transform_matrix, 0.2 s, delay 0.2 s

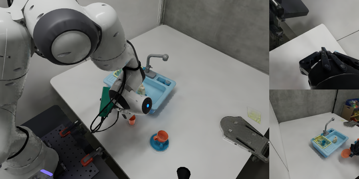R 390 112 139, -11 83 -54, 65 47 60, 2. Camera 98 -436 878, 47 48 -74, 72 -69 1
matrix: -0.754 0.647 -0.109 0.390 0.286 0.474 0.833 0.112 0.591 0.597 -0.543 0.139; gripper: 0.002

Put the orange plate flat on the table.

matrix: -0.842 0.523 -0.133 0.374 0.143 0.453 0.880 0.103 0.521 0.722 -0.456 0.086; gripper: 0.000
